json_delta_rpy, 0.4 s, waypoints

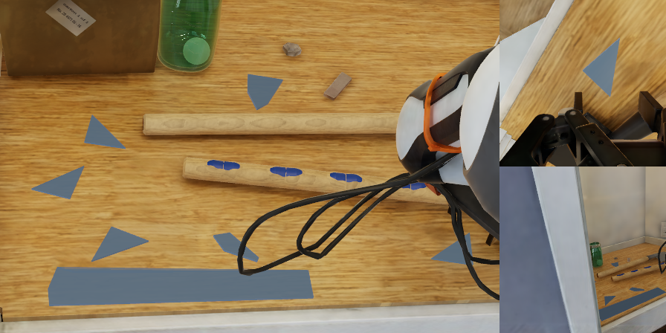R 568 -268 58, 2 -15 -99, 82 57 -7, 58. Camera 3 202 870, 62 -18 -77, -11 -98 14

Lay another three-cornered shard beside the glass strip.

{"arm": {"position": {"x": -7.4, "y": 3.6, "z": -33.0}, "rotation": {"roll": 8.0, "pitch": 0.1, "yaw": -3.1}, "grip": 0.68}}
